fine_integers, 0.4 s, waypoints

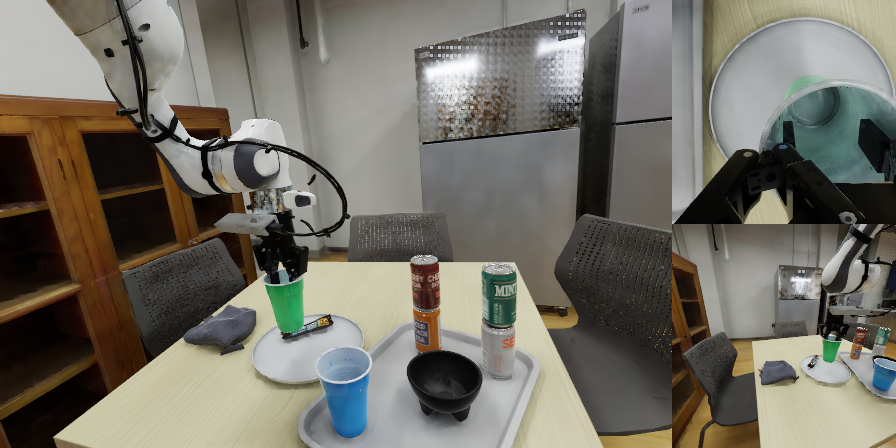R 577 -12 180, -2 1 -100, 28 96 0, 51. Camera -18 -347 464, 92 31 -23, 29 -95 -12
57684,-1203,17973,-4436,-30884,-88,5117

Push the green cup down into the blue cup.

49288,-9726,26314,-4339,-30971,125,5117
